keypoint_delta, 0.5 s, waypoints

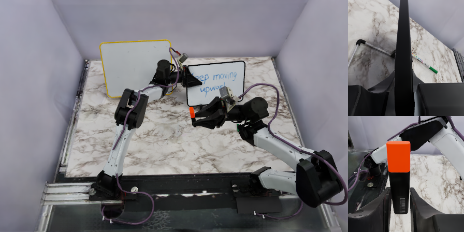R 79 662 369, -99 -13 -10, -10 1 99, 24. L 123 826 670, 98 1 17, 15 -62 -77, 13. Camera 956, 0 87 50, 100 0 0

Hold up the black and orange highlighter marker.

R500501502497500523502500475 L508510498499507501504491482
